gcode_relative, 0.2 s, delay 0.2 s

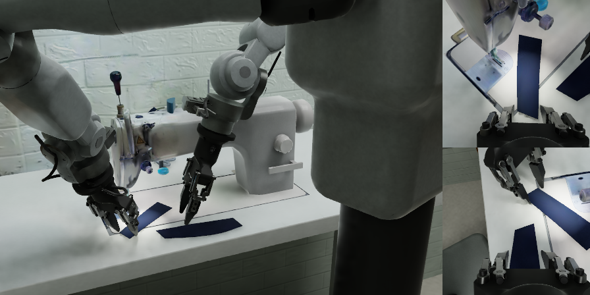R 410 35 43, 16 30 -94, 88 -48 -1, 54. L 486 130 11, 19 -44 -88, -92 -39 -1, 44. Camera -355 661 561, 68 -64 -35, -69 -72 0

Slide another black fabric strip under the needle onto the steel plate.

T1 G91 G1 X-8.5 Y-24.5 Z13.3 A0.3 B-0.3 C0.7 S54.1
T2 G91 G1 X0.0 Y0.0 Z0.0 A0.2 B0.2 C-0.4 S39.2
